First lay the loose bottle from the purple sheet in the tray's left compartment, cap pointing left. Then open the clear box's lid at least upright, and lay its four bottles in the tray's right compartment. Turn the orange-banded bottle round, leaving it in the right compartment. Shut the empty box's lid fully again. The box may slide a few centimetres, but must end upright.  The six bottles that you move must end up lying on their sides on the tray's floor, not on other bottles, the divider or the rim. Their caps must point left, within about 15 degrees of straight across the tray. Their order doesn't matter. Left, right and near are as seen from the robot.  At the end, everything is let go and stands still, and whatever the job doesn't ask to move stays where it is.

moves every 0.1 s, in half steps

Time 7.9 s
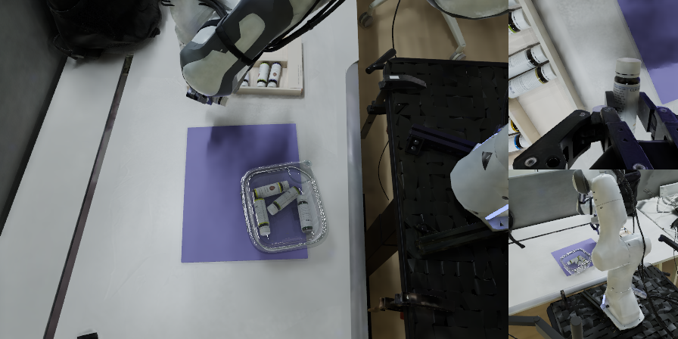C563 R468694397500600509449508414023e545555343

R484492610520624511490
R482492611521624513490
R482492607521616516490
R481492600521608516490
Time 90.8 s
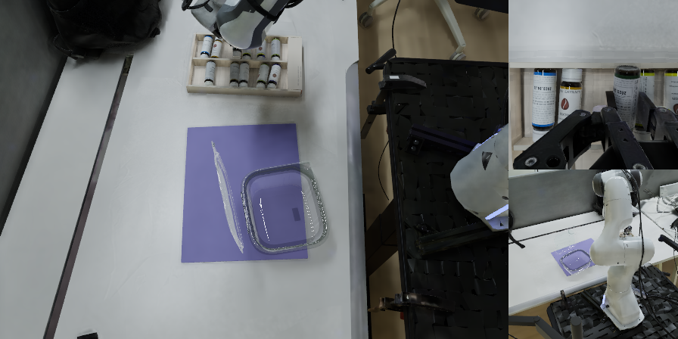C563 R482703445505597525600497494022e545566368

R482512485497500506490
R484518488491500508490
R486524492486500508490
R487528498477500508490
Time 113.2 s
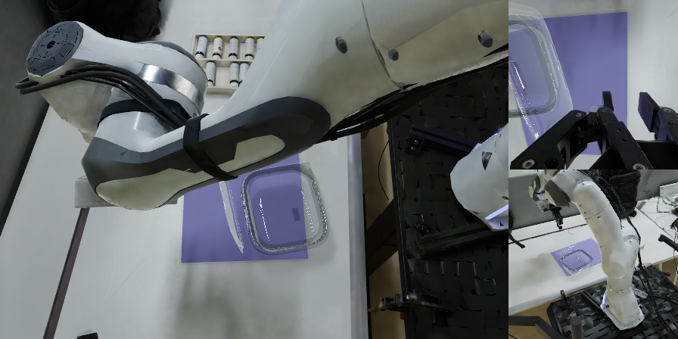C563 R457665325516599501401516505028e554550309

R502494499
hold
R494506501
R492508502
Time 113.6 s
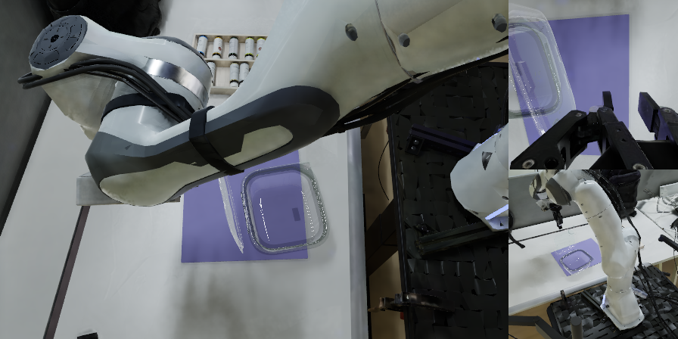C563 R457664325516599500401516505028e555549310

R492506502
R493504504
R493504504
R495504503
R495504503
R495504503
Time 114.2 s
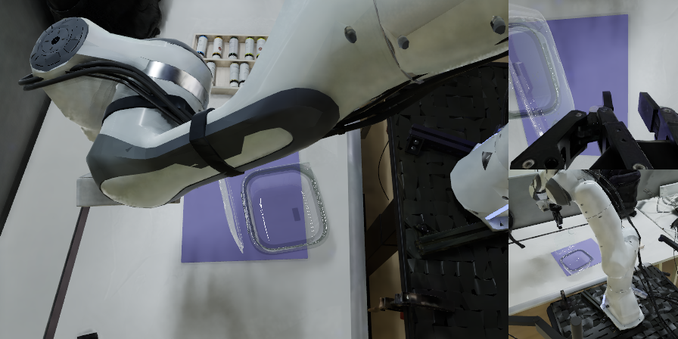C563 R457665325516599501401516505028e555549310

R495502503
R494500501
R494498501
R497498502
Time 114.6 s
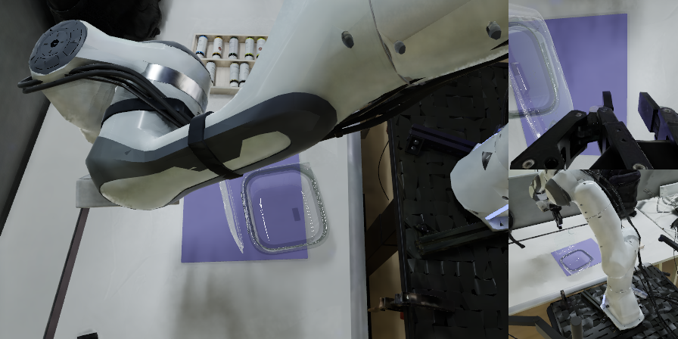C563 R457665325515599501401515505028e555549309

hold
hold
hold
hold
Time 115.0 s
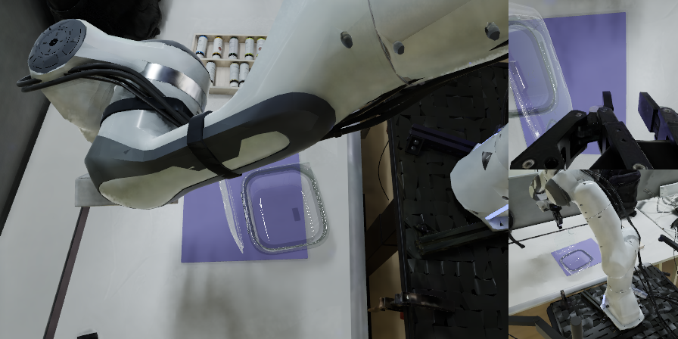C563 R456665325515599501401515506028e555549309

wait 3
R522498499
R541498500
R565496502
R585490500
R603480499
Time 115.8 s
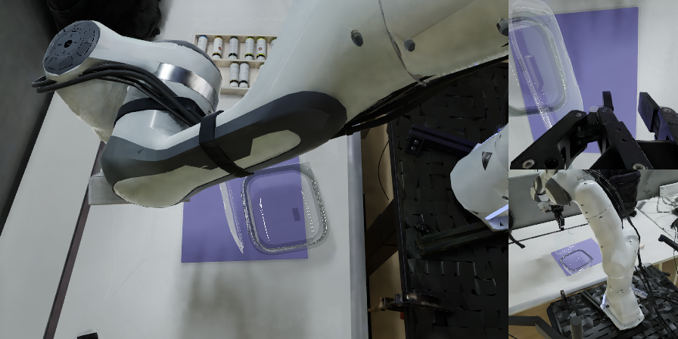C563 R462666327517598502402517506028e558547310

R615470497
R639468497
R657468496496498505500
R673494496493498504500
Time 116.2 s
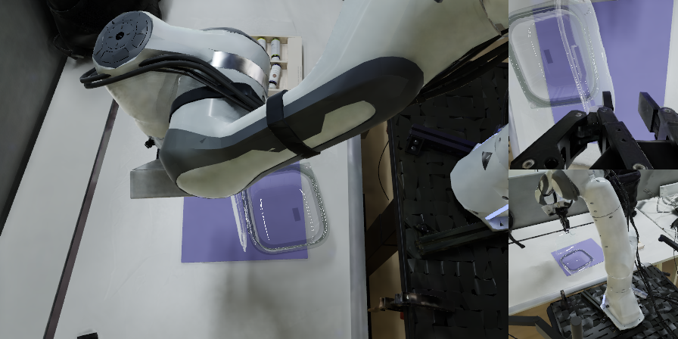C563 R478663330518598505402517506028e569538314

R681520491491498505500
R676554490490498506500
R665576487490498506500
R639588486490500506500
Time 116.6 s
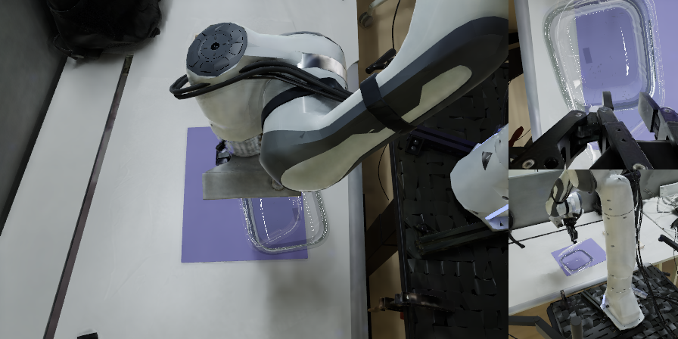C563 R500671331518598504402517506028e579530323

R614592486491500505500
R582584486494500506500
R559576483494498506500
R536562486496498505500
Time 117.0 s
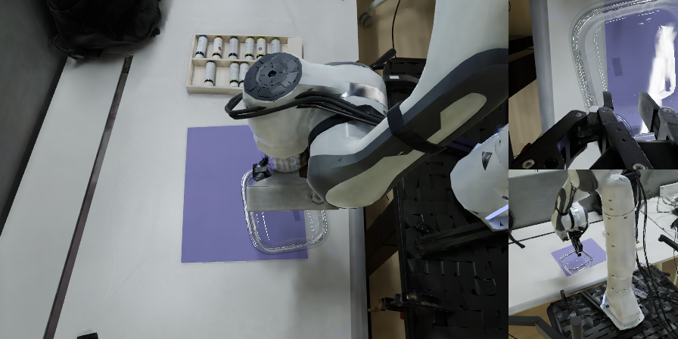C563 R513683330517599502402517507028e580530322

R523554492
R512542498
R505534502
R504526502
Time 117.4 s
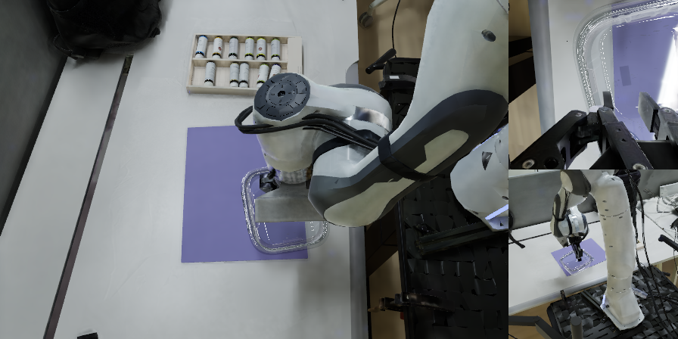C563 R516690329517598503402517507028e576533317

R502520503
R499512503
R498506501
R498502501496498505500
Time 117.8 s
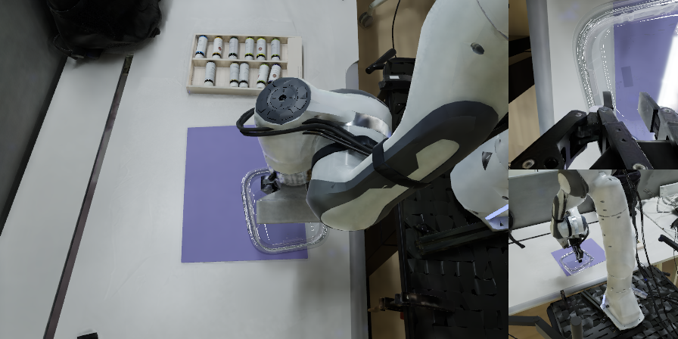C563 R516691329517598503402517507028e574534316

hold
R498482501
R498460501
R492426507498486504500
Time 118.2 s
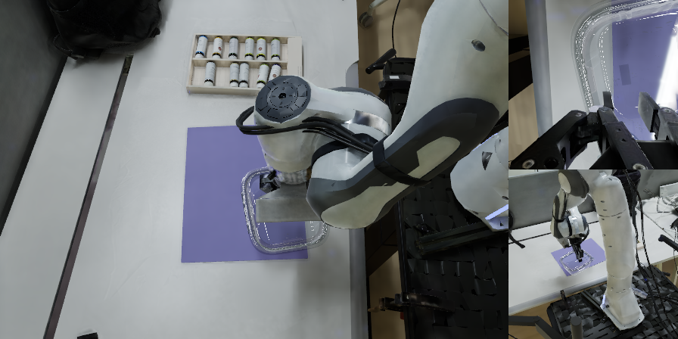C563 R515690330516599504401516505028e576533317

R489394509498476504500
R478384517497444502500
R466386526496416500500
R457396538500394496500
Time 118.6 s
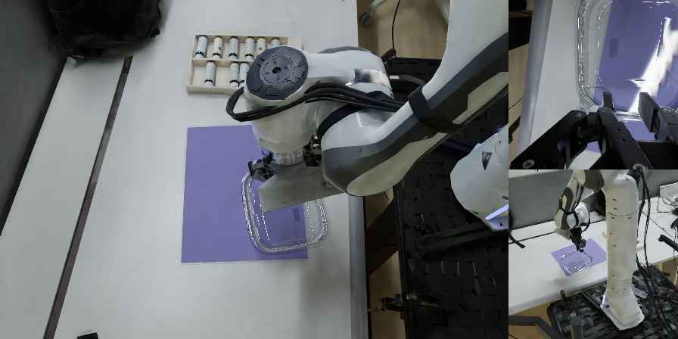C563 R509676335513599511404515476028e584528328

R452406550503382494500
R446412558509378488500
R445414566512376484500
R447420565514384480500
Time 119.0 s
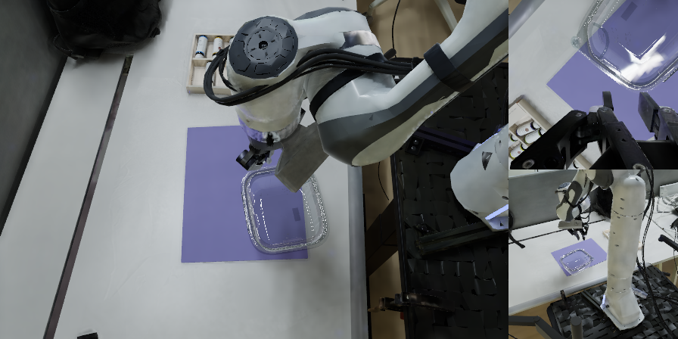C563 R500664343507597522436521426028e588527335

R450424563516392479500
R459436553514408480500
R467444547512422481500
R479458535510442485500
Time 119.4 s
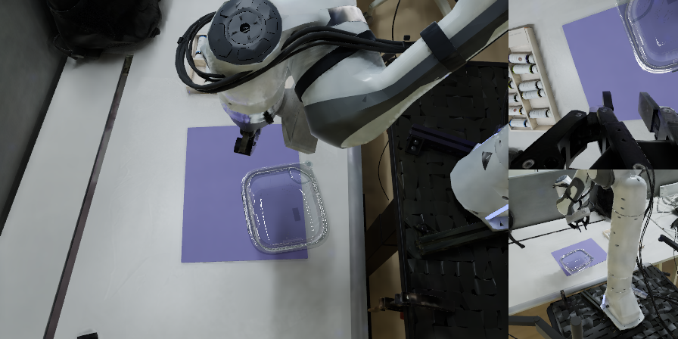C563 R492656350504595531477531408028e589527336

R486466528507456489500
R495478519505474493500
R501484513503484494500
R504488511502490496500
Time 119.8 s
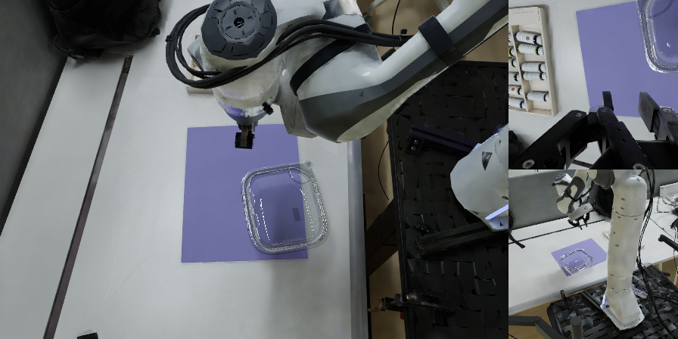C563 R491654352503594533490534406028e589527336

R505488509501494497500
R505490509
R505490509
R504490507
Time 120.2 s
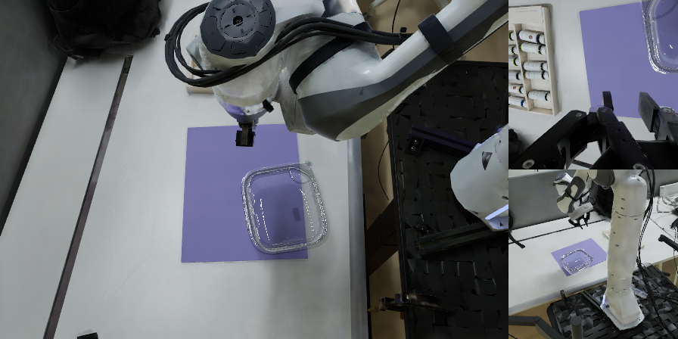C563 R491653353503594534492534406028e589527336

R504492502
R503494498
R502498496
R502502496
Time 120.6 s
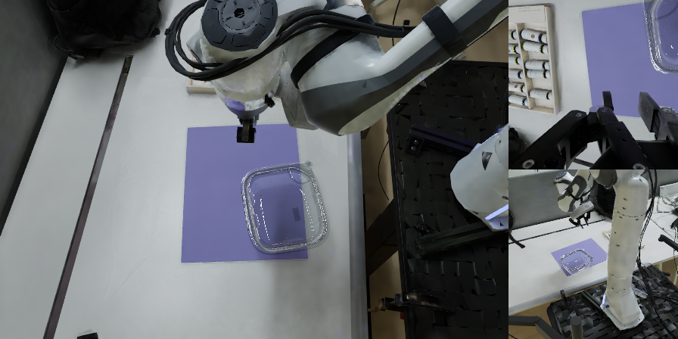C563 R491652354503594534492534406028e590526338

R502504496
R503504498
R503504498
R503504498
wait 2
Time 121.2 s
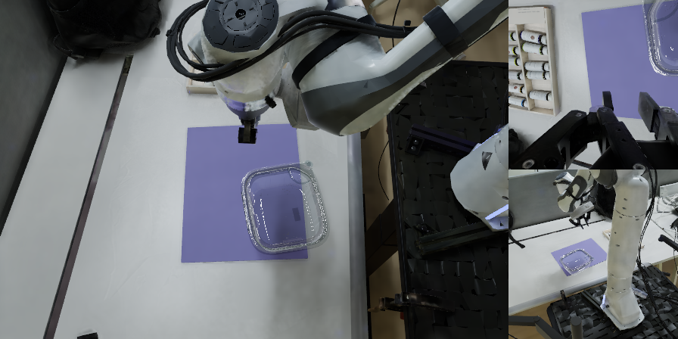C563 R491652353503594534493534406028e590526338

hold
hold
hold
hold
